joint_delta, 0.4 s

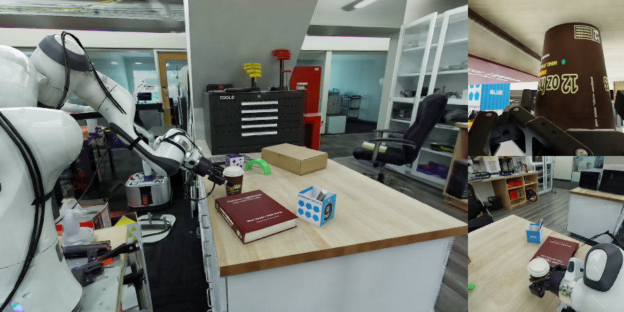R joints 99 59 -57 -117 -51 162 133, 551 358 69, 82 -30 -49, 34 94 -1, 88. Camera 238 -474 439, 35 89 -28, 93 -37 -2

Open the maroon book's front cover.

R569405488430505465473501
